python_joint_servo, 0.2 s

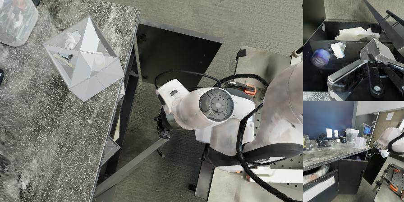R joints 9 27 -2 -140 -3 187 4, 549 77 338, 32 4 -95, -11 99 0, 0. Camera 533 205 1208, 6 -20 -98, -96 -30 0
arm.servo_j([0.160, 0.477, -0.032, -2.438, -0.049, 3.260, 0.071])
arm.gripper.move(0.000)

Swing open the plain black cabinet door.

arm.servo_j([0.238, 0.496, -0.046, -2.387, -0.046, 3.208, 0.083])
